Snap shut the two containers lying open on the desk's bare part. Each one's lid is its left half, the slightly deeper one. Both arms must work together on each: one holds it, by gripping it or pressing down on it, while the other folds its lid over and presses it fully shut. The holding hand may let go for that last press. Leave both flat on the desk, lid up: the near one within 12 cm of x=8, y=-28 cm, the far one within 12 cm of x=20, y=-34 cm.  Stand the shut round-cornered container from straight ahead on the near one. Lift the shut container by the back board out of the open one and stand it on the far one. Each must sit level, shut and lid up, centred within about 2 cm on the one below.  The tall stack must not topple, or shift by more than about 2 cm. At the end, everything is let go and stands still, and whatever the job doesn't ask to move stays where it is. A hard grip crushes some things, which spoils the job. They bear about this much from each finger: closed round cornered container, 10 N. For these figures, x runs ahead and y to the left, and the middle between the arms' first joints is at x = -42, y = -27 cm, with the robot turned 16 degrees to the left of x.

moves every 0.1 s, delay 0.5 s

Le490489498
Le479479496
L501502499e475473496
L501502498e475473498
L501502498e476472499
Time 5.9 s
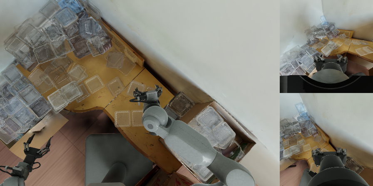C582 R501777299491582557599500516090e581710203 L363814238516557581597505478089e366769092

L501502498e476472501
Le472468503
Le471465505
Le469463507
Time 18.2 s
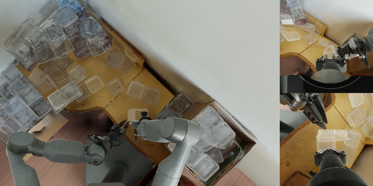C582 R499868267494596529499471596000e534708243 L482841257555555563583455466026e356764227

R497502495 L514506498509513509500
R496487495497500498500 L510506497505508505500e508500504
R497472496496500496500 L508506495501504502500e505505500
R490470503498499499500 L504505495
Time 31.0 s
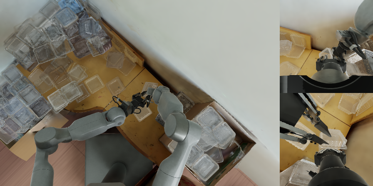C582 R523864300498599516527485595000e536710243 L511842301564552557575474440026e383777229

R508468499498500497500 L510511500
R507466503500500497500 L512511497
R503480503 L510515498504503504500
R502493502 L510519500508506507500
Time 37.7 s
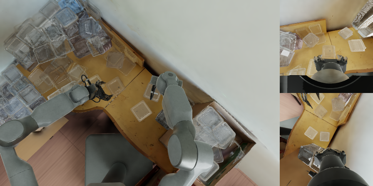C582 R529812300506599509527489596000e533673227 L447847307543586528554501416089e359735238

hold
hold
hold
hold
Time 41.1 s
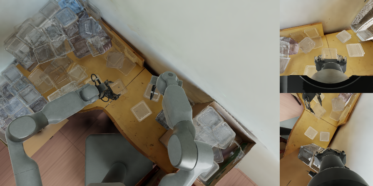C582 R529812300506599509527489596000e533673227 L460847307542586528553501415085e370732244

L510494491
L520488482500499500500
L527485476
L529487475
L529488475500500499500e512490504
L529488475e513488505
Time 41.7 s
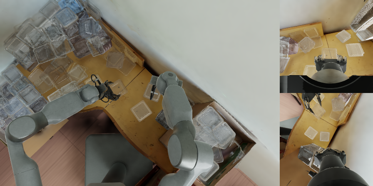C582 R529812300506599509527489596000e533673227 L460847306542586528554502416085e370731244

L527492475
L528496474500500500500
L528496473
L529499472
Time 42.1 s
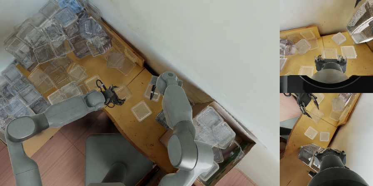C582 R529812300506599509527489596000e533673227 L470841296542586529556501417085e372730244

L529502473499500500500e520503504
L527503474e520503504
L516502484
L512505488
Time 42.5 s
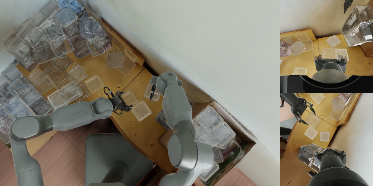C582 R529812300506599509527489596000e533673227 L481839287541586530556502417085e377728246

L513507489
L514507487
L511505491500499500500
L509504493
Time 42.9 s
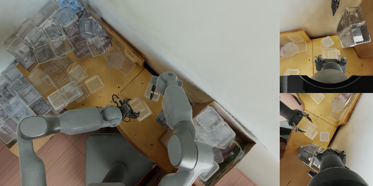C582 R529812300506599509527489596000e533673227 L490839278541586529556501417085e383730247

L508504493
L506504495
L505503496
L503504498
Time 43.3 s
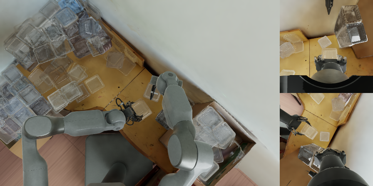C582 R529812300506599509527489596000e533673227 L494842274541586530557501418085e387732247

L502505499
L502507499
L502505499
L501502499
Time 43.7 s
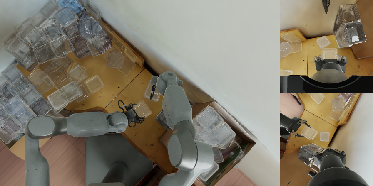C582 R529812300506599509527489596000e533673227 L496843273541586530557501418085e389734247

hold
hold
hold
L501500500500500500514
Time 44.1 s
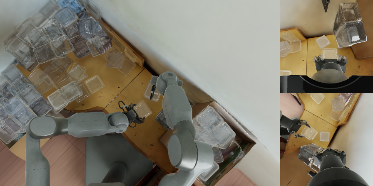C582 R529812300506599509527489596000e533673227 L496845272541586530558501418085e389735247

L501500500500500500505
hold
hold
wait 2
L499483501
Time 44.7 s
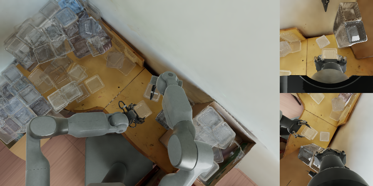C582 R529812300506599509527489596000e533673227 L496845272541586530557501418088e389735247

L499466502500499499500
L492472517503495498500
L483491526504491497500
L478500528504489497500e480510496
L478503527504489498500e481514495
L481504527504490497500
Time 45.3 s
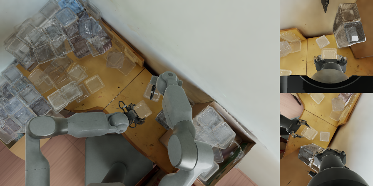C582 R529812300506599509527489596000e533673227 L496837274541586531559501419089e387733247

L480504530504489497500
L485503520502493498500
L487503519502494498500e489512495
L483503526504491497500
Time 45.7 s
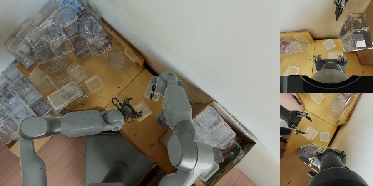C582 R529812300506599509527489596000e533673227 L488837285539582542570503429089e381734246

L477505531504488497500
L486503518502493498500
L486502519502493498500e492514495
L482503526504491498500e491518493
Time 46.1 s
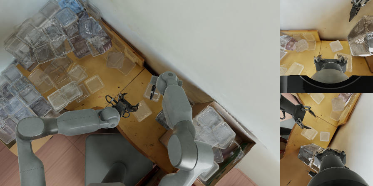C582 R529812300506599509527489596000e533673227 L484838293537579549577503436089e377737245

L476505532504488497500
L486503519502493498500
L485503520502493499500
L482503526504491497500
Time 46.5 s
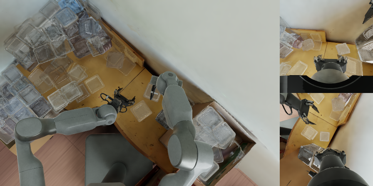C582 R529812300506599509527489596000e533673227 L478839302534575556584503446089e374742243

L478504531504489497500e496518493
L485504518502493499500e497514494
L485503519502493498500
L481503527504491497500
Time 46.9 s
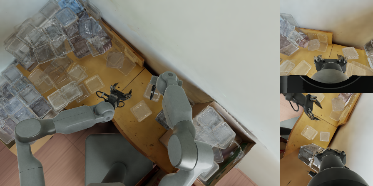C582 R529812300506599509527489596000e533673227 L471840312529572563590502457089e372748241

L478504529504489498500
L486503518502493499500
L491502514502495498500e502511496
L490502515502495498500e501513495
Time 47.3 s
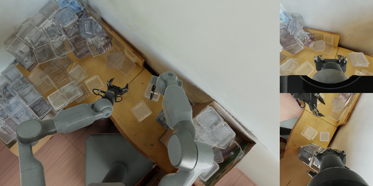C582 R529812300506599509527489596000e533673227 L465842321523568570595501468089e372752240

L489503514502495499500
L491501513502495499500
L494501509501496499500
L495501507501497499500
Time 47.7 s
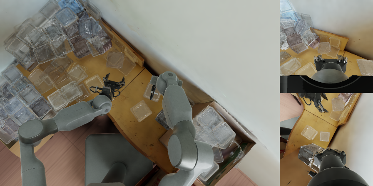C582 R529812300506599509527489596000e533673227 L458843331517564575598499479089e373756239

L495500507
L496501505500498499500
L496500505
L497501505501498500500
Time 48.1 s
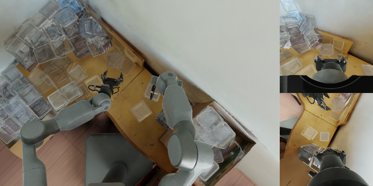C582 R529812300506599509527489596000e533673227 L455844336513562577599498485089e373758238

L497501505
L499501503
L498499502e499505497
Le499505497
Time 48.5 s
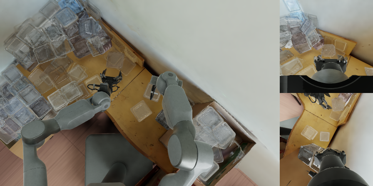C582 R529812300506599509527489596000e533673227 L454844338512561578599497487089e374759238

hold
hold
hold
hold
